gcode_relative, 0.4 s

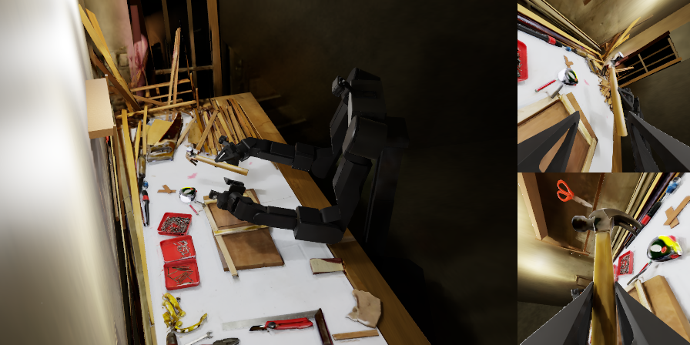R 553 -21 166, 69 72 -8, 19 -28 -94, 29. L 496 139 163, 62 -78 -7, -34 -35 87, 68. Camera 153 1562 1228, 12 -82 -56, -99 -14 0

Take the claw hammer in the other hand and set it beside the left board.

T1 G91 G1 X-28.4 Y21.9 Z16.6 A14.4 B-3.8 C3.2 S0.0
T2 G91 G1 X27.0 Y-50.1 Z17.3 A-21.7 B2.4 C-12.4 S59.8
